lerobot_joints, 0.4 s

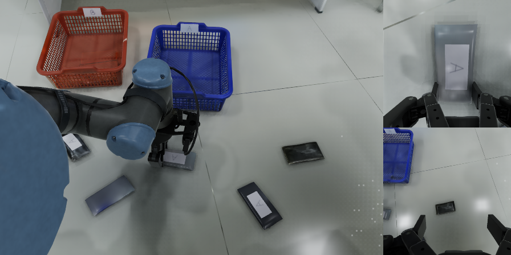R joints -73 -53 -113 -77 82 16, 367 -368 416, 49 0 -87, -2 -100 -1, 88. L joints -105 -104 -125 -41 90 85, 413 63 13, 0 0 -100, -99 17 0, 50. Camera 0 -3 703, 60 -2 -80, -1 -100 2
{"right_j1.pos": -72.8, "right_j2.pos": -52.8, "right_j3.pos": -112.7, "right_j4.pos": -76.7, "right_j5.pos": 82.0, "right_j6.pos": 15.9, "right_grip.pos": 100, "left_j1.pos": -104.6, "left_j2.pos": -104.3, "left_j3.pos": -124.9, "left_j4.pos": -40.7, "left_j5.pos": 89.7, "left_j6.pos": 84.6, "left_grip.pos": 57}

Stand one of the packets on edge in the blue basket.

{"right_j1.pos": -72.8, "right_j2.pos": -52.8, "right_j3.pos": -112.7, "right_j4.pos": -76.7, "right_j5.pos": 82.0, "right_j6.pos": 15.9, "right_grip.pos": 100, "left_j1.pos": -104.6, "left_j2.pos": -103.1, "left_j3.pos": -124.4, "left_j4.pos": -42.4, "left_j5.pos": 89.8, "left_j6.pos": 84.6, "left_grip.pos": 11}
